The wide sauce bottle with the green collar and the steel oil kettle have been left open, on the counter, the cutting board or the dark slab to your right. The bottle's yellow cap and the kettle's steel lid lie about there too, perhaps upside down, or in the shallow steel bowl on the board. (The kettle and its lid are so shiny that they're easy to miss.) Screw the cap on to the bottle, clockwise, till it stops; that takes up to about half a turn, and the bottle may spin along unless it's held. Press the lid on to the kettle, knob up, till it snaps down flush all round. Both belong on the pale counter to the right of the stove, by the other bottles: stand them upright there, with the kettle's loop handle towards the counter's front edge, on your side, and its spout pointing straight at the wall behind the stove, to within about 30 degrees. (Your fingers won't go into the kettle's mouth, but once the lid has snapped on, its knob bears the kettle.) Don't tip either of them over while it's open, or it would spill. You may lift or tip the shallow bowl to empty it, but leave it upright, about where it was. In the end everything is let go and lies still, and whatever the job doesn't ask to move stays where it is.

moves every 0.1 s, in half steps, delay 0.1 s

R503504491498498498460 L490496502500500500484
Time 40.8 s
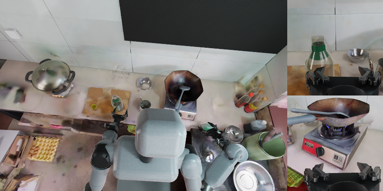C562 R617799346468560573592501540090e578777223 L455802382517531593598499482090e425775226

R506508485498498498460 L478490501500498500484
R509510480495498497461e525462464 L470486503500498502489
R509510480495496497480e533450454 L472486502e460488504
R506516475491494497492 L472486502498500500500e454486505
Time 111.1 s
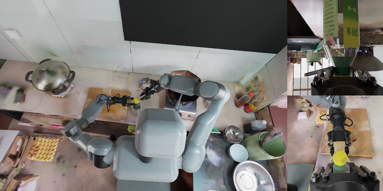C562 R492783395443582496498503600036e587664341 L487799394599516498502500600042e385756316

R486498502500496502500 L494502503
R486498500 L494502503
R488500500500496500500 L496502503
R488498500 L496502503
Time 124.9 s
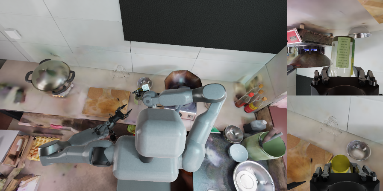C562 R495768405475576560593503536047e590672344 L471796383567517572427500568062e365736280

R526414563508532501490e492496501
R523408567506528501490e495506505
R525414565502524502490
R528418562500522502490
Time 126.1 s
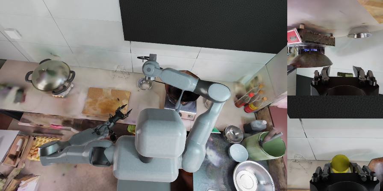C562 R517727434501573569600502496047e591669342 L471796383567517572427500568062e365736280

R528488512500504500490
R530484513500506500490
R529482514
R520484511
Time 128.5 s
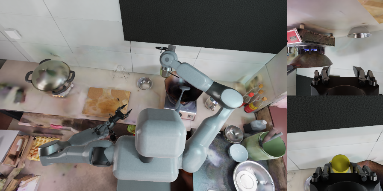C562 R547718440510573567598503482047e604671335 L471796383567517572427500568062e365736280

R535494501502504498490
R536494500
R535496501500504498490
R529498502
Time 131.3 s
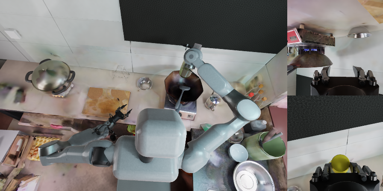C562 R587715438521574564594503466047e618671319 L471796383567517572427500568062e365736280

R528498498500504498490
R530502497
R534500497500504498490
R536500496
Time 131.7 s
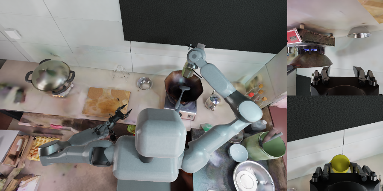C562 R592715437522574564593503464047e620671317 L471796383567517572427500568062e365736280

R534500497500504498490
R536500496
R536500498500504498490
R528498500e502490488
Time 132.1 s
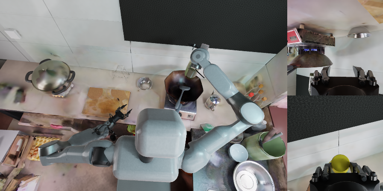C562 R597715437524574563592503462047e621672315 L471796383567517572427500568062e365736280

R526500498e500488488
R528498496500504498490
R534500497
R536502496500504498490
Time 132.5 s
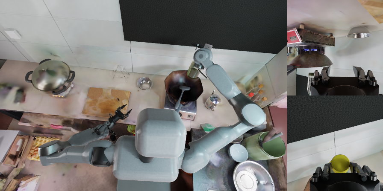C562 R603715436525574563592503460047e623671313 L471796383567517572427500568062e365736280

R536502496
R534502497500504498490
R534502497
R526500498500504498490
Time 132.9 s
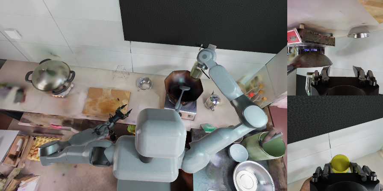C562 R608716435527574562591503458047e624672311 L471796383567517572427500568062e365736280

R528500498e501492492
R530502499500504498490
R534502499
R534504499500504498490
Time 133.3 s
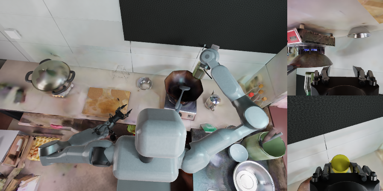C562 R613716435528574562590503456047e625672310 L471796383567517572427500568062e365736280

R534504497500504500490
R534504497500504500490
R534504497500504498490
R526502498
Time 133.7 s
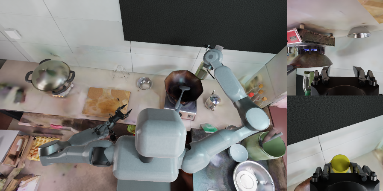C562 R619717435530573561588503453047e626673309 L471796383567517572427500568062e365736280

R524504500498502498490
R529506502498504498490
R533508501
R532510499500504498490
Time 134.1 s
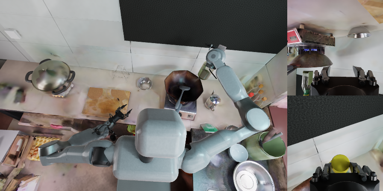C562 R624717435531573560587503451047e627674308 L471796383567517572427500568062e365736280

R532510499
R532512499500504498490
R532512499e499494496
R526510500498504500490e497492496
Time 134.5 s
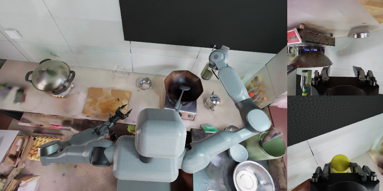C562 R630719435533573560586503449047e628675307 L471796383567517572427500568062e365736280

R526504500
R525504504500504498490
R527510502
R533514501500504498490
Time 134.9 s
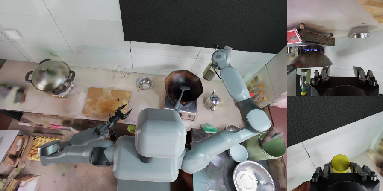C562 R636720435534573559584503447047e628675307 L471796383567517572427500568062e365736280

R533514501
R533514501500504498490
R531514501
R522512500498504498490
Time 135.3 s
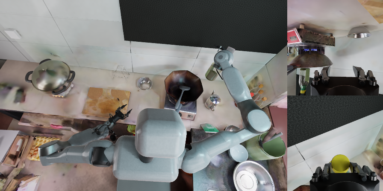C562 R641722435536573559583504445047e629676306 L471796383567517572427500568062e365736280

R522512500
R525514502498504498490
R527516502
R531518501500504498490
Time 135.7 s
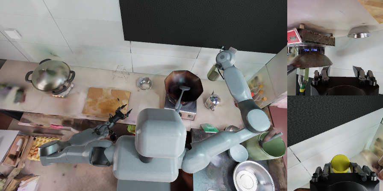C562 R646724436538573557582503442047e629677307 L471796383567517572427500568062e365736280

R529516502
R530518499498504498490
R530516499
R522514500498502498490
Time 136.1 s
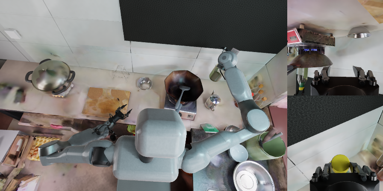C562 R651727436539573557580503441047e629678307 L471796383567517572427500568062e365736280

R522514500498504498490e495492505
R524518500e495492505
R527516502500504498490
R525512502
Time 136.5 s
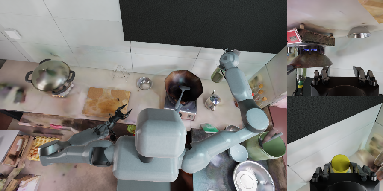C562 R656730436540573556579503439047e629678307 L471796383567517572427500568062e365736280

R527516502498504498490
R528522500496506499490
R526520500
R516514501
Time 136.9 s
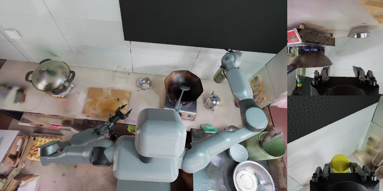C562 R661733436542573554577503436047e629679308 L471796383567517572427500568062e365736280

R518514501500502498490
R524520498498504498490
R526524496498506500490
R526524496
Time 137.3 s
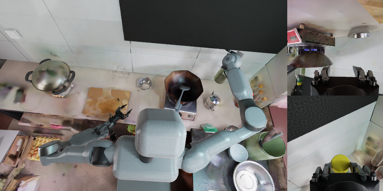C562 R665736436543573553575503434047e629680309 L471796383567517572427500568062e365736280

R522524499498504500490
R526524498e493496509
R526522498498504498490
R516512499
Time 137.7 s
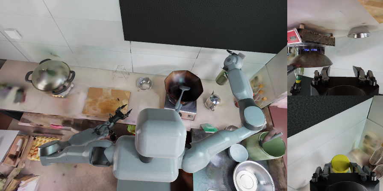C562 R670740436544574551574503432047e629680310 L471796383567517572427500568062e365736280

R516512501498504498490
R518520499
R520524497498504500490
R521524495498506500490
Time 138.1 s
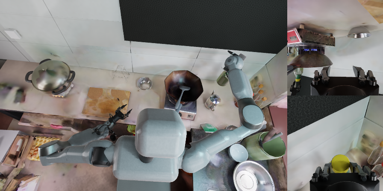C562 R673743436545574550572503431047e628681311 L471796383567517572427500568062e365736280

R523526494498506500490
R523526494498504498490
R521526495498504498490
R517520495
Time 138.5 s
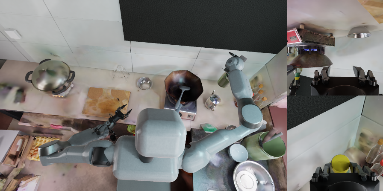C562 R676747435546574548570504428047e628682312 L471796383567517572427500568062e365736280

R517520493496504501490
R517522493496504501490
R519524493498504500490
R517526493498504500490
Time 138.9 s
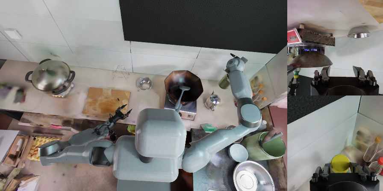C562 R680751433547575546567503426047e628684313 L471796383567517572427500568062e365736280

R519528491498506500490
R520528489496506501490
R518528489496506501490
R515520492
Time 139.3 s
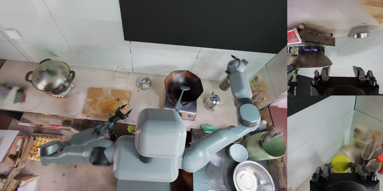C562 R684756431548576544564504423047e628685314 L471796383567517572427500568062e365736280

R511520492
R513522490498504500490
R518528485498506500490
R518530483496506501490e506520501
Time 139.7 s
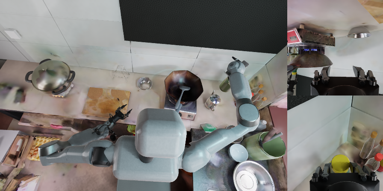C562 R686760430548577542562504422047e629687314 L471796383567517572427500568062e365736280

R518528485496506501490e506522501
R516528485
R514528486498504500490
R512522488
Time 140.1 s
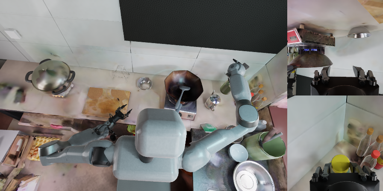C562 R689764427549578540559503420047e630690314 L471796383567517572427500568062e365736280

R510520486498504500490
R512522484498506500490
R513526480498506500490
R511528480496506501490
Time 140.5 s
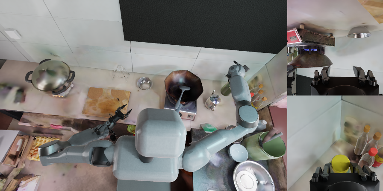C562 R691767425550578538557504418047e630691314 L471796383567517572427500568062e365736280

R511528480496506501490
R511528480496506501490e505520495
R513528480e507522493
R510524484498504500490
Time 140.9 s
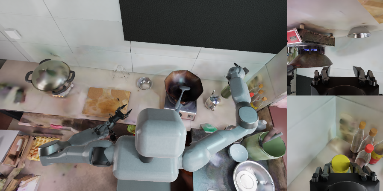C562 R693772421551579535553503415047e631694313 L471796383567517572427500568062e365736280

R509522482498504500490
R505522483498504502490
R507526479498504502490
R507528479498506502490
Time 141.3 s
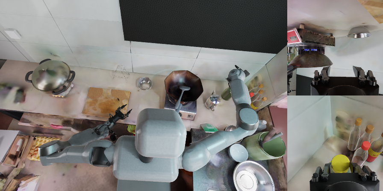C562 R695776418551579533550504414047e632696311 L471796383567517572427500568062e365736280

R509528478498506500490
R507526479498504500490
R508526476498504500490e508520489
R507522479e507520491
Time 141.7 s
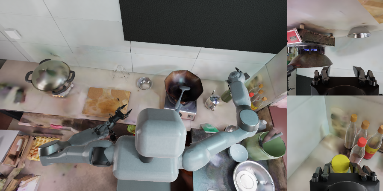C562 R696780414552580531547504412047e633697310 L471796383567517572427500568062e365736280

R504528485498502502490
R499530492
R499530494498502500490
R503528491
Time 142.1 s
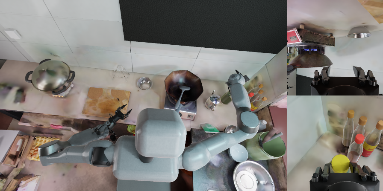C562 R697785412551580530545505411047e634700309 L471796383567517572427500568062e365736280

R501526494
R499524496
R501522494e502518500
R501522494498502500490e502520500
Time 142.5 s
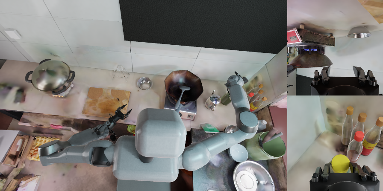C562 R697788412552580530545504411047e634702309 L471796383567517572427500568062e365736280

R501522494
R501520494
R501516494
R499514496
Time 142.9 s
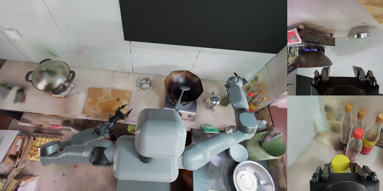C562 R697791411552580529544504410047e634704309 L471796383567517572427500568062e365736280

R499512496
R499512496
R499514496
R499516494
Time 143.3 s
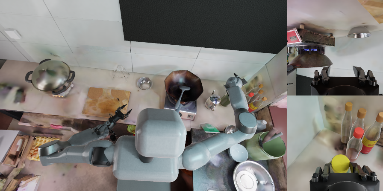C562 R697792411552580530544505410047e634704309 L471796383567517572427500568062e365736280

R499516494
R497516492
R497516492496500501490
R496516490e500514500
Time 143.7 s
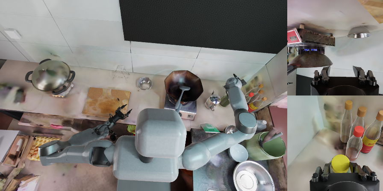C562 R697794411551581530544505410047e634705309 L471796383567517572427500568062e365736280

R498514490494498501490e502516498
R497512492
R499510494
R501506496
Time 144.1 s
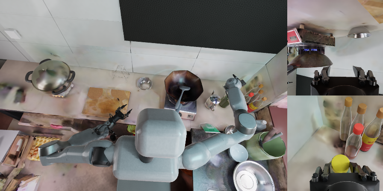C562 R697796410551582528544503410047e634707309 L471796383567517572427500568062e365736280

R499504496
R499504496
R500504498
R500504498
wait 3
R500506500
R500508500
R500508498
R498512498
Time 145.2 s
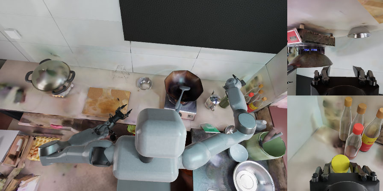C562 R697796409551581528545503411047e634707309 L471796383567517572427500568062e365736280

R497516496
R497516496
R500500500500500500490
R500500500
